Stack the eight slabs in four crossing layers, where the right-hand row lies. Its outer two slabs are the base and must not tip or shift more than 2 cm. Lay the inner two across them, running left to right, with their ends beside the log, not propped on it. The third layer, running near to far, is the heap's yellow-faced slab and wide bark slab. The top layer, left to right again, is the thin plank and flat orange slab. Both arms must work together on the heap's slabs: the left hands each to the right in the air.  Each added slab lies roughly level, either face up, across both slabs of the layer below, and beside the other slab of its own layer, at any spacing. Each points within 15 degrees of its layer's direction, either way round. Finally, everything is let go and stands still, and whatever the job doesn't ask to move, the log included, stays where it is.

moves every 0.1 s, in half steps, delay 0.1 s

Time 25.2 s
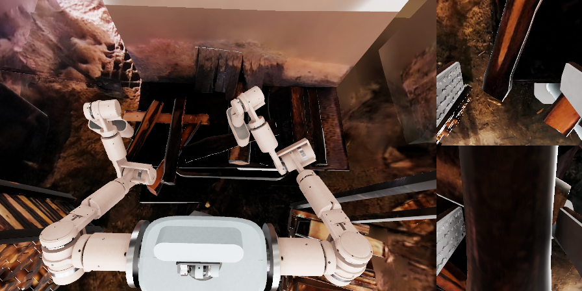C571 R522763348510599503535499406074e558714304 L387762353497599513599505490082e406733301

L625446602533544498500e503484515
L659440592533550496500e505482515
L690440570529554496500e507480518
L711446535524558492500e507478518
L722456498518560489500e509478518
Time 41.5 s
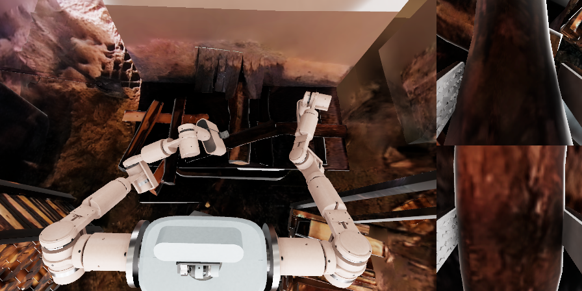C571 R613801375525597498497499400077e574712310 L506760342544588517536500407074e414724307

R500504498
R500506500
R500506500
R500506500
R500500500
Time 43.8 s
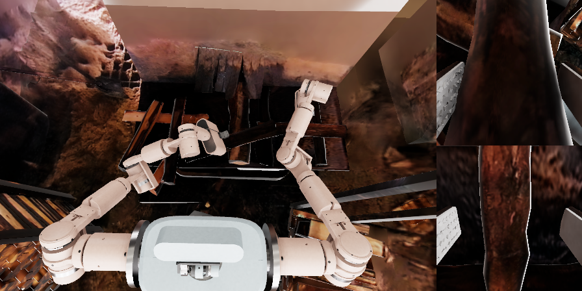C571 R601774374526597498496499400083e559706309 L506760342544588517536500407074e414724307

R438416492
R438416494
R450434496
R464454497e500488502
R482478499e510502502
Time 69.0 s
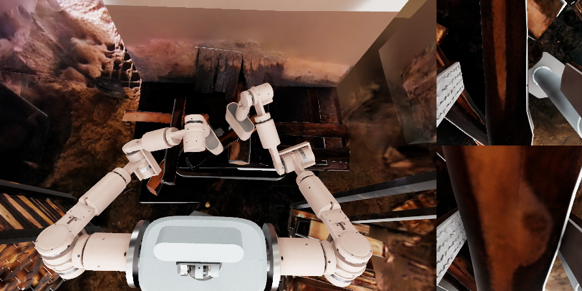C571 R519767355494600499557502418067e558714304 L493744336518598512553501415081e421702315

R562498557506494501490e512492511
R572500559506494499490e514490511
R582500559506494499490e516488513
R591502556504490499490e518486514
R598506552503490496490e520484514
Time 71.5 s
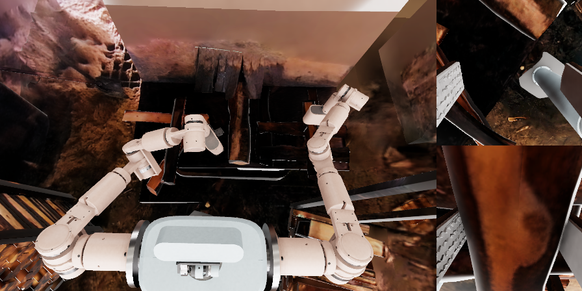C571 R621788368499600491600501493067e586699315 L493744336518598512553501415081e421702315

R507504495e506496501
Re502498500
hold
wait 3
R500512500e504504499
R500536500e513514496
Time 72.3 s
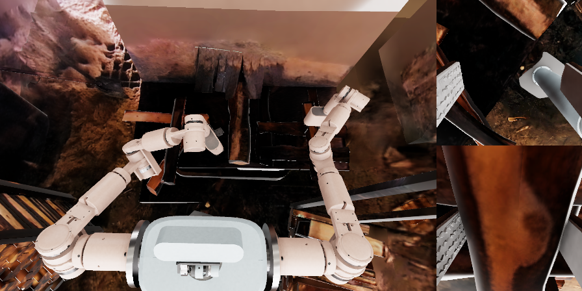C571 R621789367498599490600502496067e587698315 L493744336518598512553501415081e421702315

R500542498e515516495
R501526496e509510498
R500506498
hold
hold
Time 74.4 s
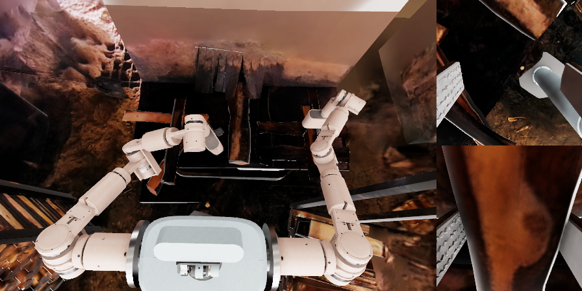C571 R622796367498600490600502496070e591704314 L493744336518598512553501415081e421702315

R500500500500500500509
hold
hold
hold
R500458500
R500416500
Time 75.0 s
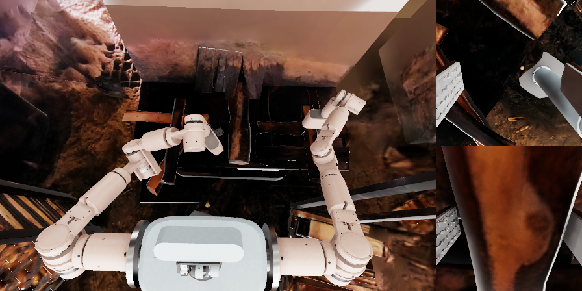C571 R622795367498599490600501496083e590703314 L493744336518598512553501415081e421702315

R473406503
R445412501
R433414501e439488500
R433416501e445484500
R435416500
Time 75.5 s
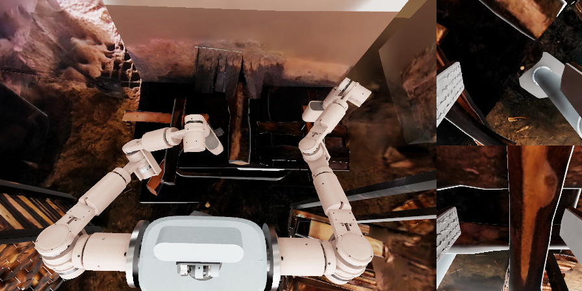C571 R612772366498599490600501496083e578698315 L493744336518598512553501415081e421702315

R435414500
R449434500
R465454501
R482476500
R494492501
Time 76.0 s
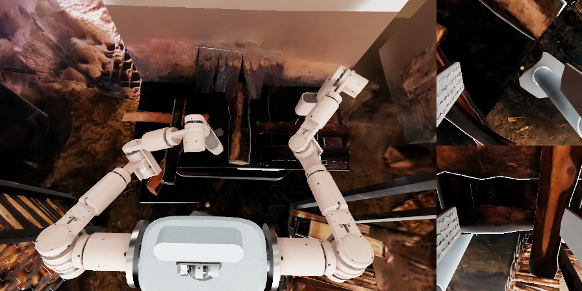C571 R600756366498599490600501496083e568692315 L493744336518598512553501415081e421702315

hold
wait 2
L494510509499494496500e490516498
L471538533494474489500e462554495
L433574562488452479500e428598482
L386608582486432477500e399632462
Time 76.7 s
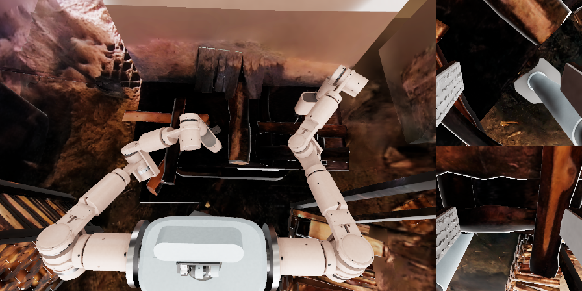C571 R600755366498600490600501496083e567692315 L490749340523597512564494423081e415709313

L339634585487418481500e382644438
L303644570490416488500e378636417
L291638547493424497500e387614409
L312614523496438501500e409584415
L374568508499462504500e442548444
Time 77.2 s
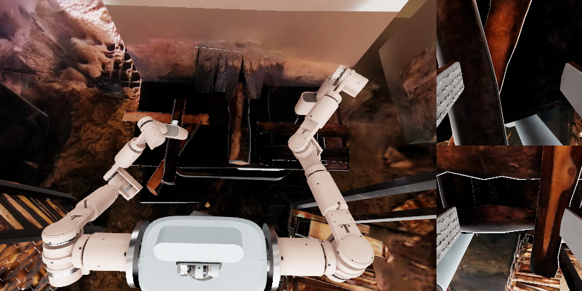C571 R599755366498600490600501496083e567692315 L446780358524595522596480482081e389739298

L447528500500486502500e476518477
L490506498
hold
hold
hold
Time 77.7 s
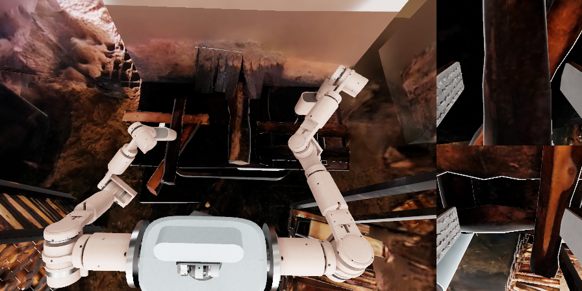C571 R599755366498600490600501496083e567692315 L435786359520595525598481494081e382745291

L504512499
L509524498
L507522495500502502500
L505520497
L504524499
L507528497
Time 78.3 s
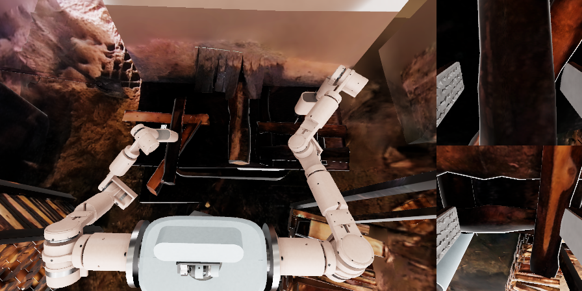C571 R599755366498600490600501496083e567692315 L436791358520595525598482493081e382746289

L505530497
L505530497
L505524497
L505522497
L505522497
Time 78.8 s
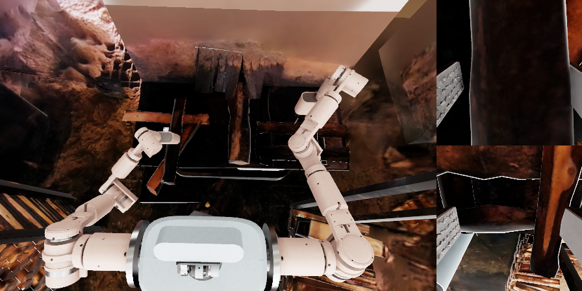C571 R599755366498600490600501496083e567692315 L437798358519595525598482493081e383748287

L502516498
L502510498
L502504498500500500460
L500500500500500500460
L500502500498500500460
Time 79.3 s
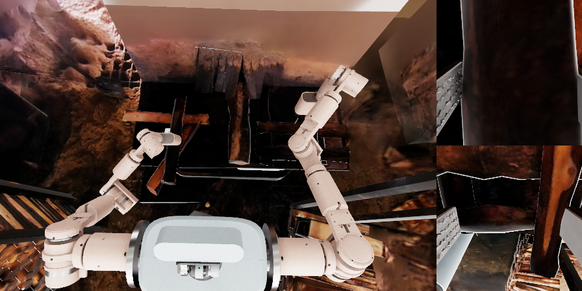C571 R599755366498600490600501496083e567692315 L439800358520595525598481493075e383749286

L500502498498500500460
L500500500500500500460
L496488501
L494474501
L522450492
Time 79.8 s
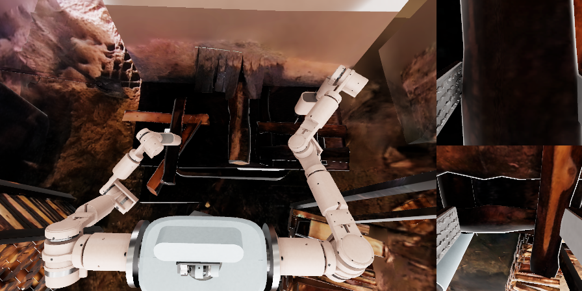C571 R599755366498600490600501496083e567692315 L438799357520595524598482493075e384749286

L554432486
L570424485
L571422483
L569422483
L569422483
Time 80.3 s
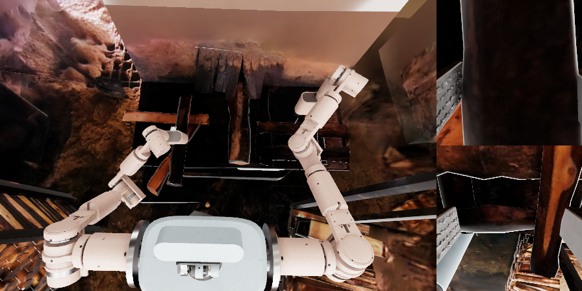C571 R599755366498600490600501496083e567692315 L450783353519595523598482494075e394744292

L555440488
L540456494e515470529
L519478498e496480522
L504492503
hold
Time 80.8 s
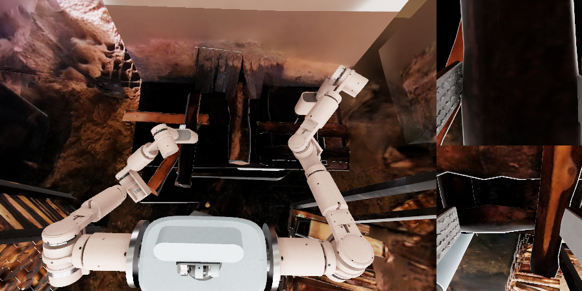C571 R599755366498600490600501496083e567692315 L461772350520595524598481493075e402738298

hold
hold
hold
hold
L513496498502508500490e503496505
L548490493506528503490e513482515
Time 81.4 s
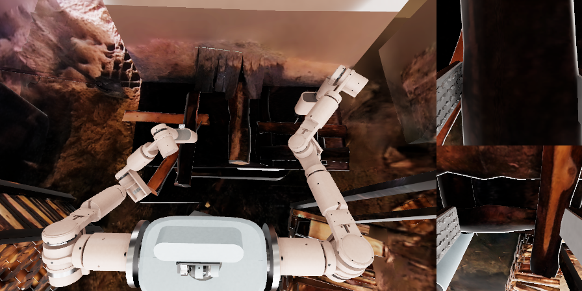C571 R599755366498600490600501496083e567692315 L461772350519595524598482492075e403737299

L589482485509552506490e527462528
L615476473511570508490e537446538
L621478464512578511490e543436539
L610482460514576513490e544434537
L591488461512568512490e541436530
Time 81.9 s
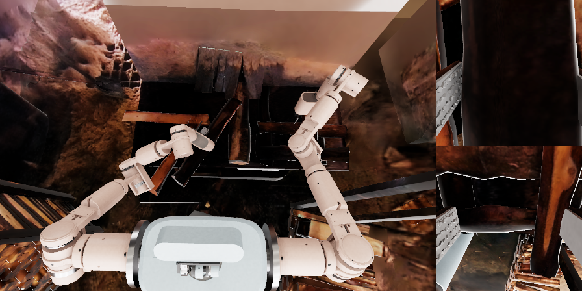C571 R599755366498600490600501496083e567692315 L486768344525595519579492439075e409727306

L565492470510552512490e532448523
L536496483507530507490e522466512
L516498493502510502490e507486505
L504500499
hold
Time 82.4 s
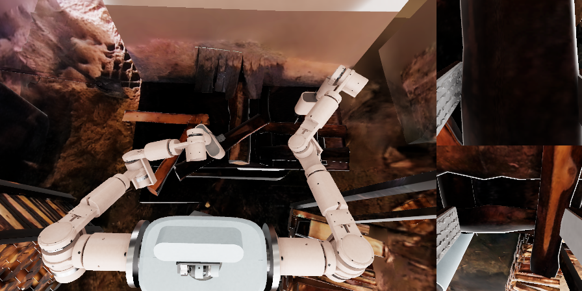C571 R599755366498600490600501496083e567692315 L497767339524596516555500416075e415717311

hold
hold
R500500502e500500500
R495498505502504500500e500500500
R488494510502506498500e496502499
R481492515504508499500e496504497
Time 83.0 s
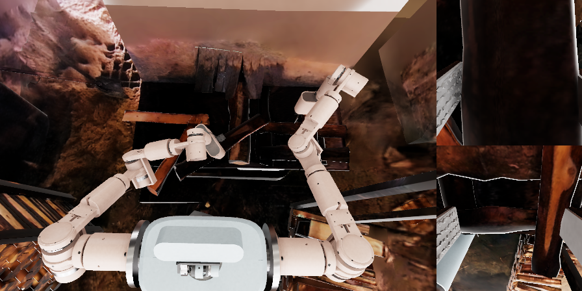C571 R599755366499600491600501494083e567692315 L497767339524596516555500416075e416717311

R474488519506512499500e493506497
R467488522506514499500e493506497
R463486523507514497500e491506496
R455484524508516500500e489508496
R446484524508518500500e489508496
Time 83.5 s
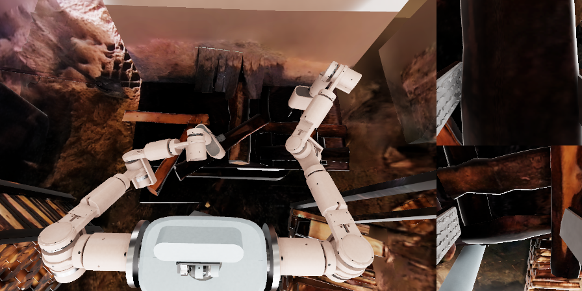C571 R591751372499600497598500481083e565693315 L497767339524596516555500416075e416717311

R442484525508520500500e489508494
R435484522508520502500e487508493
R429486517507520503500e487510493
R424486514506518503500e487512493
R421488509506518503500e487512491
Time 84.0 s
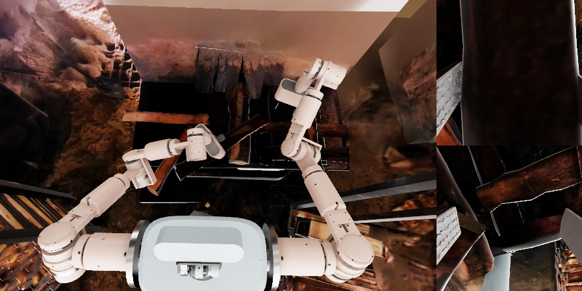C571 R574747378498600505592504461083e562695313 L498767339524596516555500416075e416717311

R418490502506520503500e485514491
R415494496503520505500e487514491
R414496489501518504500e489512492
R414498481499518504500e487512491
R415502475499518504500e487514491
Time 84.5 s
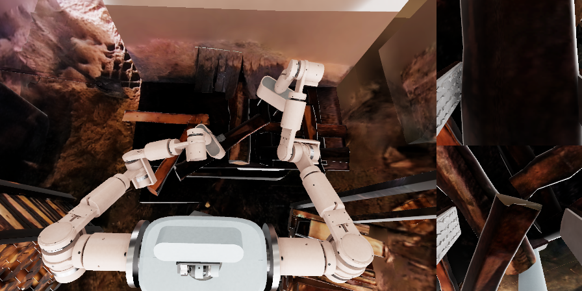C571 R552744377495600509581509443083e559699311 L498767339524596516555500416075e416717311

R418506470497516504500e490514490
R423508465495516503500e491512492
R428510460495516503500e491512492
R433512456493514503500e492514490
R439514456494512501500e491510492
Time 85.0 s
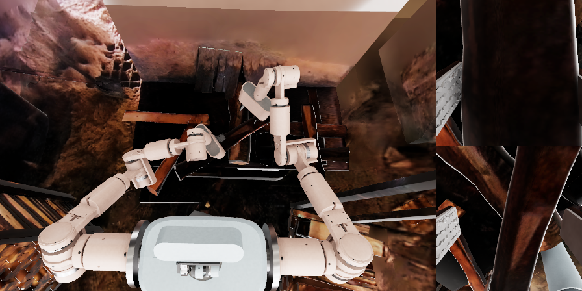C571 R531746368493600506569509429083e556702308 L498767339524596516555500416075e416717311

R446516453492512498500e493510493
R452516452492512498500e495510493
R458514455494512499500e495510493
R465514459494510499500e495510493
R473514462492508498500e497506495
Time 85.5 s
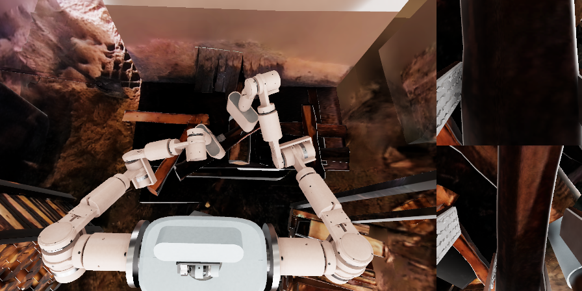C571 R518750356494600501559504420083e554705307 L498767339524596516555500416075e416717311

R478512467494506499500e499504496
R483510474496504497500e498506498
R490508480496504497500e498504498
R494504489e498502498
R499502496e500502500
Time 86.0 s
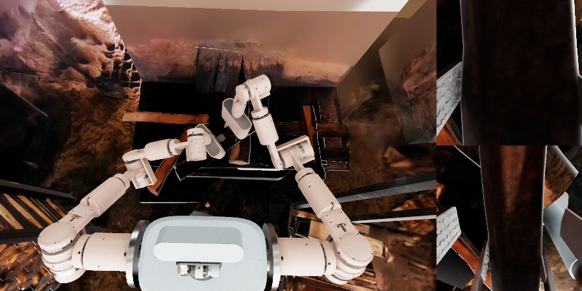C571 R513752349495600497555500416083e554706306 L498767339524596516555500416075e416717311

hold
hold
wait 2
R498534500e503520493
R497596495e509556477
R498608491e510564471
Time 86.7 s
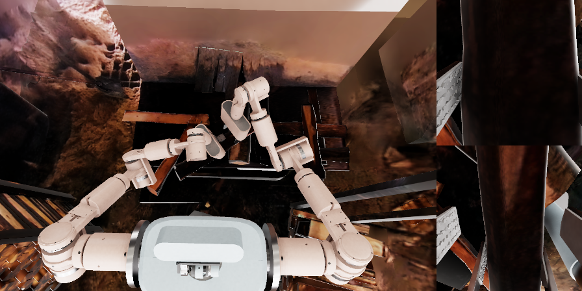C571 R512757349495600497555500417083e554708305 L498767339524596516555500416075e416717311

R500558490e505534485
R501514496
hold
hold
hold
R500500500500500500460
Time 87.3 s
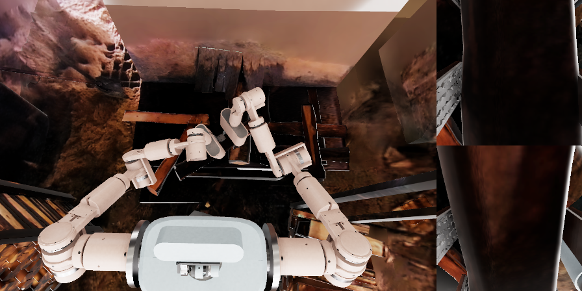C571 R512768347496600496555499417083e555716302 L498767339524596516555500416075e416717311

R500500500500500500460
R500500500500500500460
R500500500500500500460
R500500500500500500460
hold
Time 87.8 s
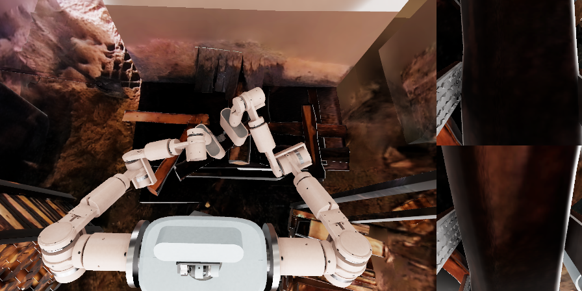C571 R512768347496600496555499417075e555716302 L498767339524596516555500416075e416717311

hold
hold
hold
L500498500500500500514
L500500500500500500507
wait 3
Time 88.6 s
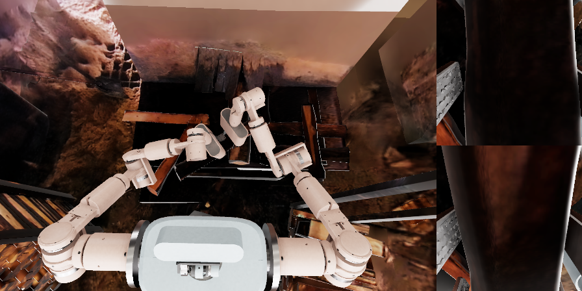C571 R512768347496600496555499417075e555716302 L498766339525595517555500416082e416716311

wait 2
L489464494
L480430486
L478416488
L478416488
L485434491e507474507
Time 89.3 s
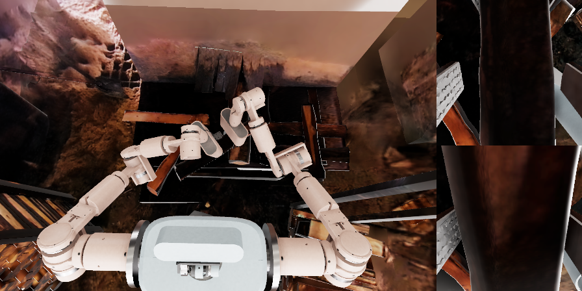C571 R512768347496600496555499417075e555716302 L494753336525596517555500417082e415712313

L491454494e505480505
L494478497
L498494500
hold
hold
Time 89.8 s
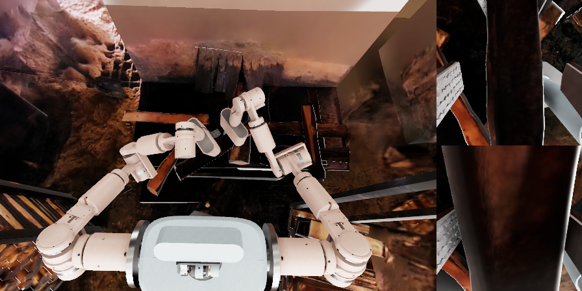C571 R512768347496600496555499417075e555716302 L492745335525595517555500416082e416708315

R502500502e500500500
R504500509e502500500
R509498516502496502490e502498502
R515494525504494503490e502500502
R520494532504494503490e502496502
R525496538506492503490e503496505
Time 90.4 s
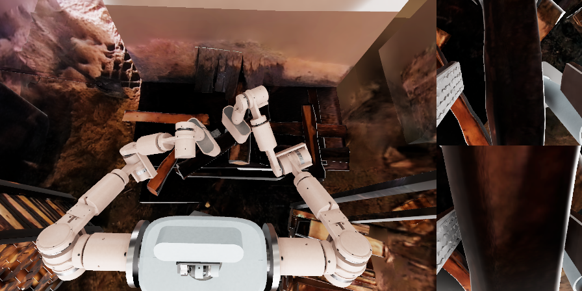C571 R514768351495600497558501419075e555715302 L492745335525595517555500416082e416708315

R532496543506490503490e505496505
R540496546506488503490e503492507
R548496548506488503490e505492507
R554498549506486501490e504490509
R560500546504486501490e504490509
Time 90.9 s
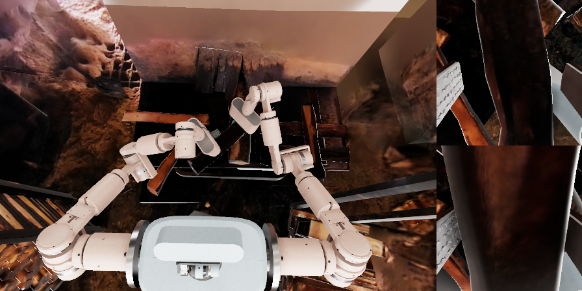C571 R524767363492600502568507427075e556714304 L492745335525595517555500416082e416708315

R567502544504484501490e506490509
R572506540504484501490e508492510
R575510535502482498490e510490510
R578514527500482498490e510490510
R579516522500480498490e510492510
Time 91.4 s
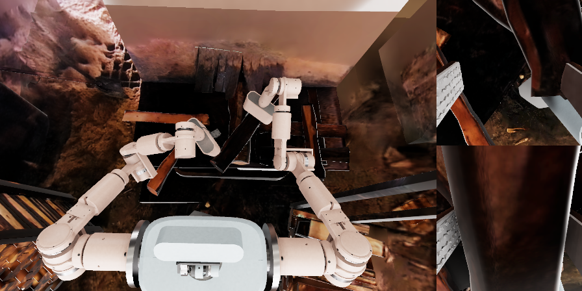C571 R543768373491600503580509441075e558711306 L492745335525595517555500416082e416708315

R580520516500480498490e511494508
R580524507498478498490e511492508
R577526501496478499490e513492509
R572528496496478499490e513492509
R569528491496478499490e513494507
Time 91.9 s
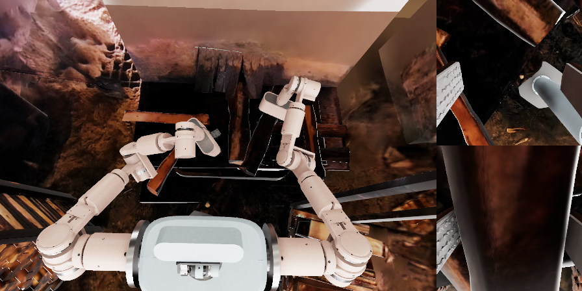C571 R563774376492600501592508461075e561709308 L492745335525595517555500416082e416708315

R564528484496478499490e513494507
R559530481494478501490e511494506
R551530479494480501490e513492507
R545526478496480501490e511496506
R539524479495482503490e511496506
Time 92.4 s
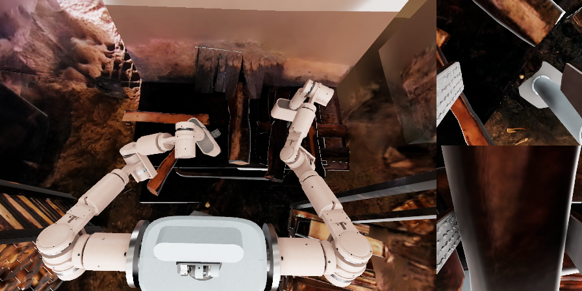C571 R578781373492600495598507482075e564707310 L492745335525595517555500416082e416708315

R533522478493484503490e511494506
R526518481496486501490e509496504
R519514485498490502490e506498503
R514512489498492502490e506498503
R507506493e504498503
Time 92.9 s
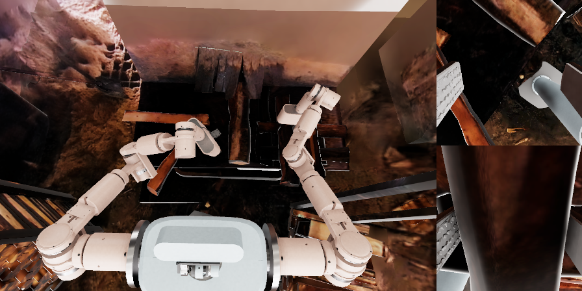C571 R586786368491599491599509495075e566707311 L492745335525595517555500416082e416708315

R503502496e502498500
hold
hold
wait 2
R500514500e506502501
R500538500e511512498
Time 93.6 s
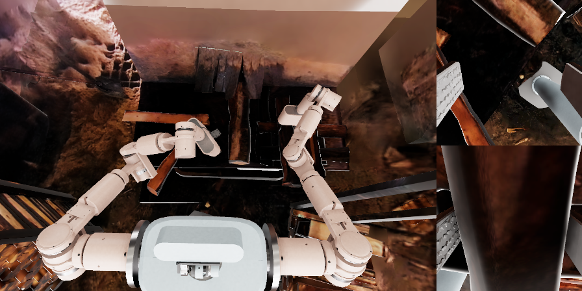C571 R587787368491599491600509496075e566707311 L492745335525595517555500416082e416708315

R500542500e511514496
R500522498e506508499
R500506498
hold
hold
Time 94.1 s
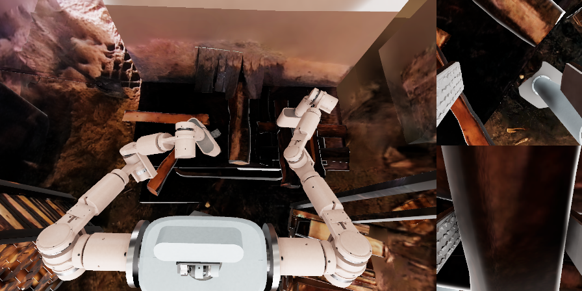C571 R587793367491599490600509496075e568709311 L492745335525595517555500416082e416708315

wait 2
R498502500
R498504500
R500504500
R500504500
R500506500
R500506500
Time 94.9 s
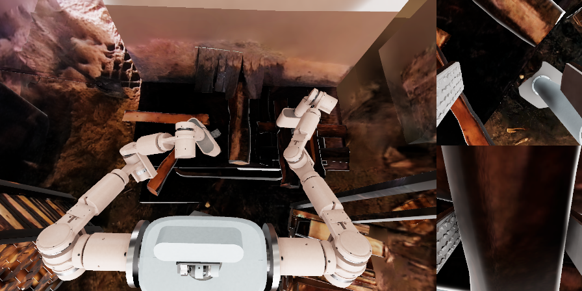C571 R586794367491599490600509497075e568709311 L492745335525595517555500416082e416708315

R500506500
R500506500
R500504500
R500504500e511510496
R500506500e513512496
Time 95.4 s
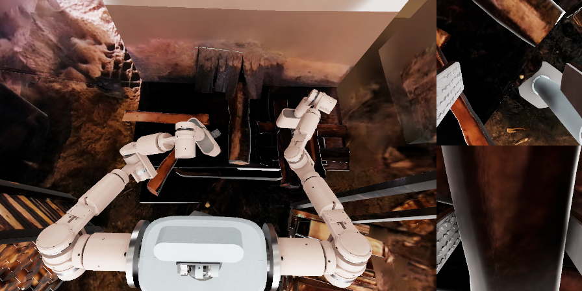C571 R586795368491599490600509497075e568709310 L492745335525595517555500416082e416708315

R502506498
R500506498
R500500500
R500500500
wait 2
R500502500500500500514
